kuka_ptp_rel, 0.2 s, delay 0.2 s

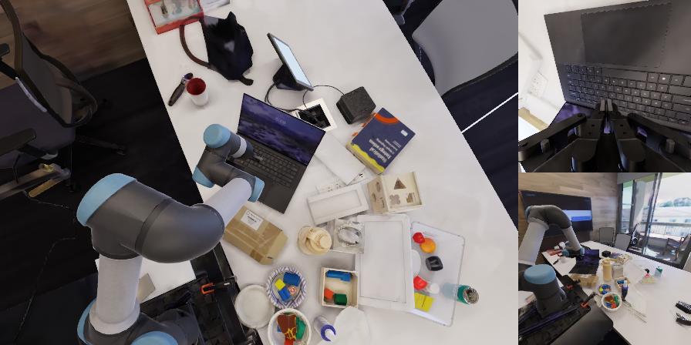R joints -140 -45 104 -163 -113 178, 479 448 119, 42 -17 -89, -55 74 -40, 1. Camera 344 134 1213, 10 23 -97, 92 -40 0

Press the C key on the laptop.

PTP_REL {A1 -0.02, A2 -0.07, A3 0.00, A4 0.06, A5 0.00, A6 -0.03}
GRIP(0.0)
